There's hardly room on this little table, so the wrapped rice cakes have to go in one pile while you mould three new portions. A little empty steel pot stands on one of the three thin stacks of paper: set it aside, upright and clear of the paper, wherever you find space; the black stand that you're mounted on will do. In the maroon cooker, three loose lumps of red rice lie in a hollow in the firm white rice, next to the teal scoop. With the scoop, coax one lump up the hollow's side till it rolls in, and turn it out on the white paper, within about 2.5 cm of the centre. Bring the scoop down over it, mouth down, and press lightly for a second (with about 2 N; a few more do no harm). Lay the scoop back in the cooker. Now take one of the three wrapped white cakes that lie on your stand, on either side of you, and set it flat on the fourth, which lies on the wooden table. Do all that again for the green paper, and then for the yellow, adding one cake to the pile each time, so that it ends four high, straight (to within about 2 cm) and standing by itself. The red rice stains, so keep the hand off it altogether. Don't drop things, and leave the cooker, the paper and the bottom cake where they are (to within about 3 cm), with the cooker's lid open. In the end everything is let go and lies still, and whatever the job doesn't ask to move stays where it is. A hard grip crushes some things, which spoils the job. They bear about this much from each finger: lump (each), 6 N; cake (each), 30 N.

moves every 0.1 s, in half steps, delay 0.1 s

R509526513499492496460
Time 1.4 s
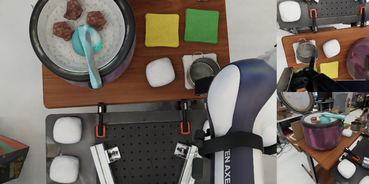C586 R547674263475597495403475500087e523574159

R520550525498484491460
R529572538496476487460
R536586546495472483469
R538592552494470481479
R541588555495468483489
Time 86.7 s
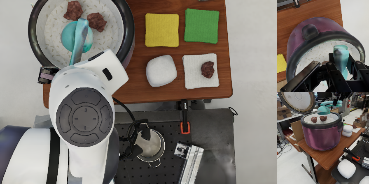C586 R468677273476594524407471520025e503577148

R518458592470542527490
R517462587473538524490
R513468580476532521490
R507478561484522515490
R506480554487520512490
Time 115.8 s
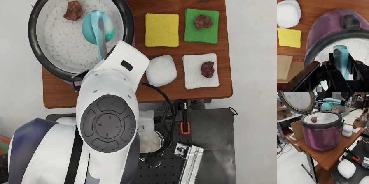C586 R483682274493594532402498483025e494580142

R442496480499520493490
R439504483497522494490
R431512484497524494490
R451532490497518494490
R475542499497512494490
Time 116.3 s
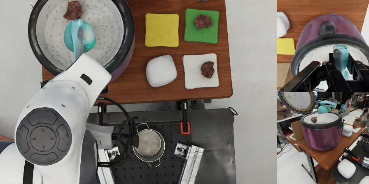C586 R469684269498595531400500495025e489583139

R494544505499508496490
R504544513
R505542517
R506538516
R505530514
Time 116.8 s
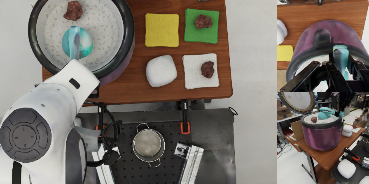C586 R468691268501596529400502498025e487583142

R505524512
R505522512
R505522512
R507524510
R507524510
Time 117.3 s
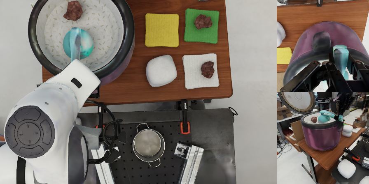C586 R467695268501596529400502498025e487581146

R507520510
R508514512
R508510512
R508506512
R507504510
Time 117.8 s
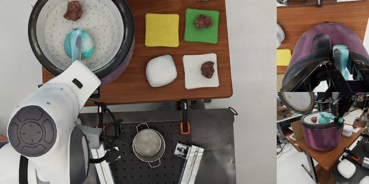C586 R467697268501596528400501498025e487581148

R507504510506502497523
R505504509504502499523
R505504506503500500523
R503502503501500501516
R500502500500500500507
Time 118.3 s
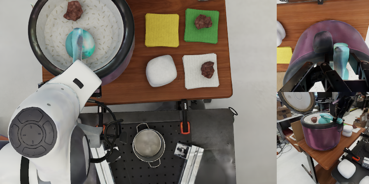C586 R468697269502595531400502498048e486581148

hold
hold
hold
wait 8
R501474480
R501452459
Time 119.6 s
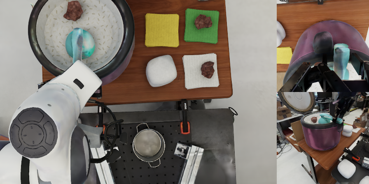C586 R468698269502595531400502499048e486582146

R492440434494500500500
R483432416492498497500
R484444420493498495500
R479474420489502494539
R473506419483504493539
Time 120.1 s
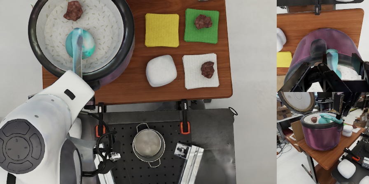C586 R464690259502597525400502497050e487585135

R470526422479504495537
R470550433479504495527
R470566443482504495518
R469578450482504498509
R475588458483504499500
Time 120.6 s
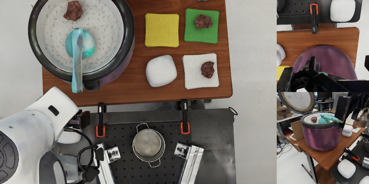C586 R459698247506599515400507498087e487586133

R479594468486504499500
R482596474487504501500
R480598475487504501500
R480600475489504502500
R477598475489504502500
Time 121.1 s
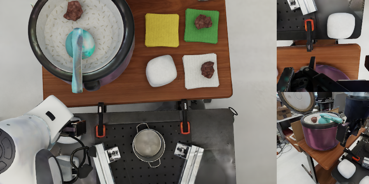C586 R456715241509599508400509498087e484583146

R477598475489502502500
R479590476489502502500
R477578480490502504500
R477554489493502504500
R476540497
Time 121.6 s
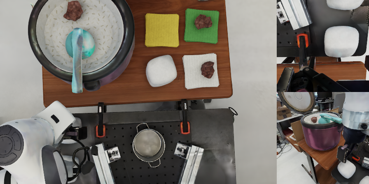C586 R455733237510600501400510499087e479582163

R479532503
R481530503
R488526505
R492522510
R495520512
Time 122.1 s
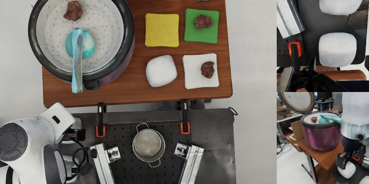C586 R452738235508600499400508501087e475584169

R496520514
R496520517
R496518517
R496512517
R496506517
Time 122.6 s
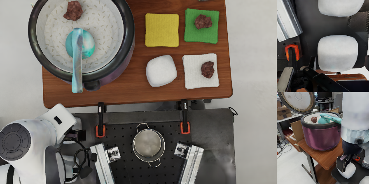C586 R452742234508600498400508501087e472585170

R496502517
R495500518
R493500517
R495500515
R496500514
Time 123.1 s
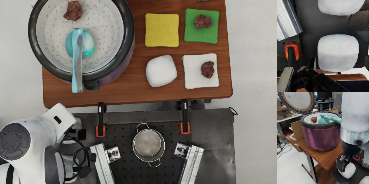C586 R452742235508600499400508500087e471586170

R498500510
R500500506
hold
hold
hold
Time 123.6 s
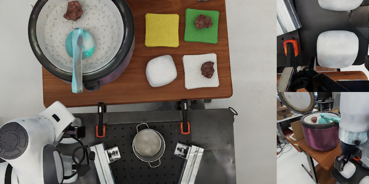C586 R452742237509600501400509499087e470587170

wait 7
R500518497
R500536497
R501550499
R507558507
R508554512
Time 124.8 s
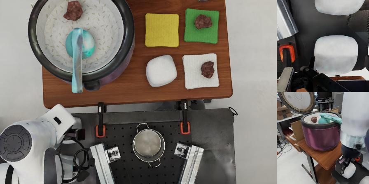C586 R451747235507600500400507500087e467589171

R505550514
R502540514
R499534514
R498524513
R498514513
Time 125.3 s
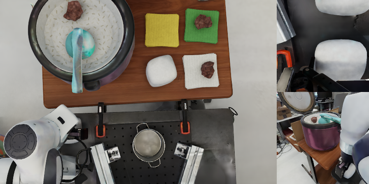C586 R452754235508600500400508500087e461594174

R497508511500500500483
R497504511500500500483
R497504508499500501486
R497504508
R498504507
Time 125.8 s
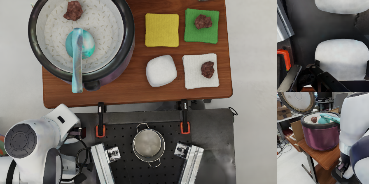C586 R452754235508600500400508499071e460595174

R498504507
R500504506
R500504503
hold
hold
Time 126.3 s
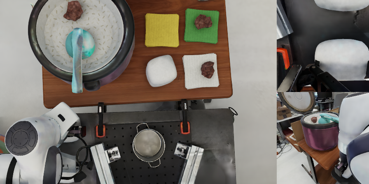C586 R452754236508600500400508500071e460595175

hold
R501476499
R501452499
R501426499
R498406491
R496398474
R498396462494504505500
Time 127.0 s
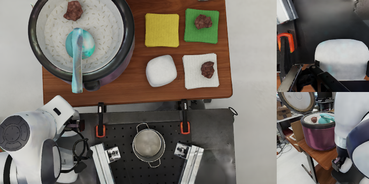C586 R452745242511599503401511498071e464592171

R503426452491504505500
R507460448490506507500
R511488450490504504500
R515498457491504502500
R515500463493504501500
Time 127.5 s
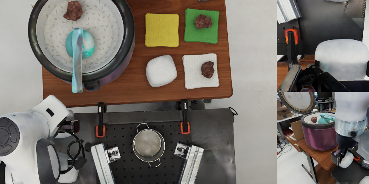C586 R450735241509600503400509499071e473585166

R512498465493504501500
R506498468494502503500
R501498477
R499498487
hold
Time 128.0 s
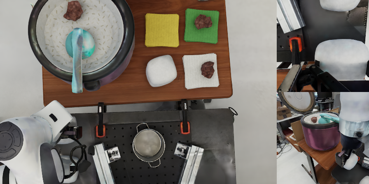C586 R452735236509600499400509500071e476583166

R498500504
R498500507
R500502508
R501502507
R501502507
R501502507
R501502507
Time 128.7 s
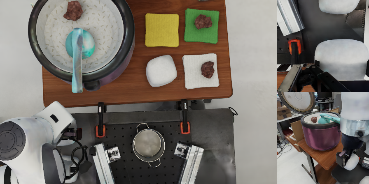C586 R452735236507600499400507500071e477582167

R503502506
R501502504
R503502503
R501502504
hold
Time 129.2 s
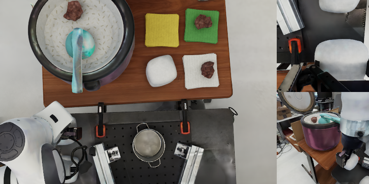C586 R452735236508600500400508499071e477583167

hold
hold
hold
R496498501
hold
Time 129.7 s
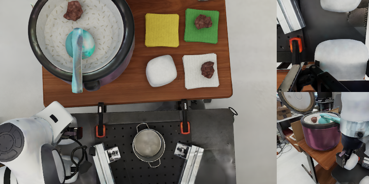C586 R452735236509600500400509499071e476583167

hold
hold
hold
hold
R529490496499496499500
R556478493499494499500
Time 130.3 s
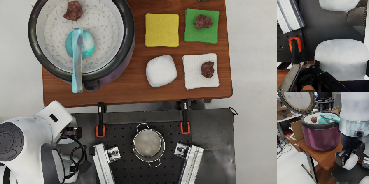C586 R452735237508600501400508500071e478582166

R581468489497490500500
R595466477496486501500
R597470464493484501500
R597476458491484502500
R597478467492484500500
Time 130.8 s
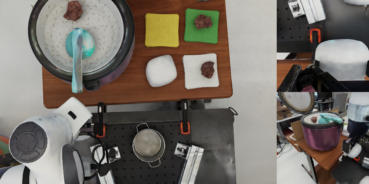C586 R467728239508600503400508495071e485579161

R600476480494484497500
R602472491496484496500
R602472505497484494500
R601472514499486496500
R598476519497486497500
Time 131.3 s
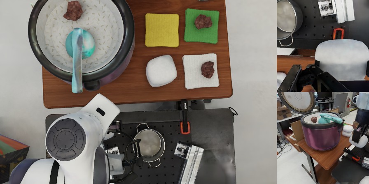C586 R483722242507600503401507488071e490578156

R595480525496486496500
R595486533493486495500
R591488539493488495500
R583490547492488497500e510490559
R572494553492488500500
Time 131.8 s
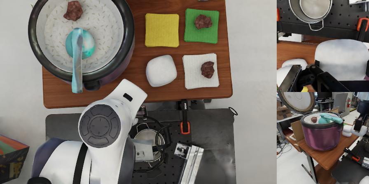C586 R499717252509599506402510482071e490578159

R566498556490488501500
R561502558489488502500
R556504562490488504500
R552506564490490504500
R550508565491490505500
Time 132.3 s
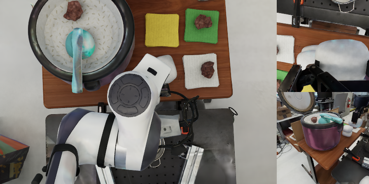C586 R512714265511599506403512477071e495576171

R549508566491488505500
R549510566493490507500
R542526562493490507500
R534542553493494507500
R519548536493496507500
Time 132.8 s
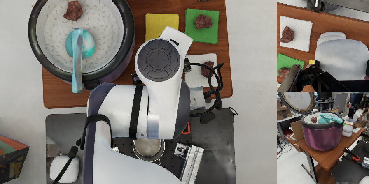C586 R524713278512599505405513471071e508575183

R500556521494498511500
R488558508495498510500
R486556499497498508500
R485546495497500506500
R486542494
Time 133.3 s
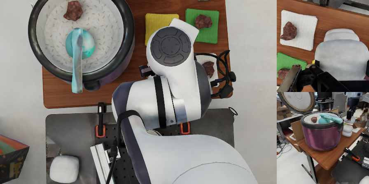C586 R526720282509599504405510470071e525577192

R485538492
R485538492
R485534492
R486536491
R486536491
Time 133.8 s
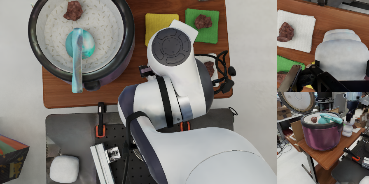C586 R525723282509600503405509471071e530579195

R488534489
R488530489
R488526489
R488522489
R488520489
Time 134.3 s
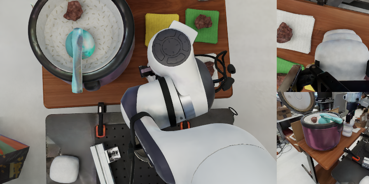C586 R525725282508600503405509471071e532580197

R488520489
R489520488
R489518488499498501516
R492512491499498501516
R496508493499498501514
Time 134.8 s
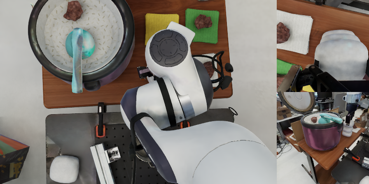C586 R524727282508600503405509470082e533581198

R499504493
R500502494
R500500494
R502500496
R502500496
hold
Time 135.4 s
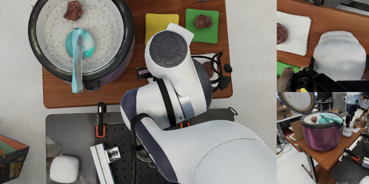C586 R524728281508600502405508469087e533581198

hold
hold
hold
hold
hold
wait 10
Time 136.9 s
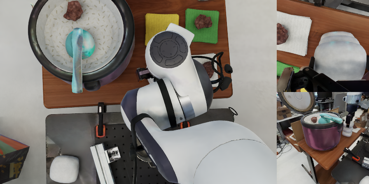C586 R524728281508600502405508469087e531580197

hold
R497464500
R497430500
R500398500
R506380492500500492500
R501366477502504490461
R492354467506508489461
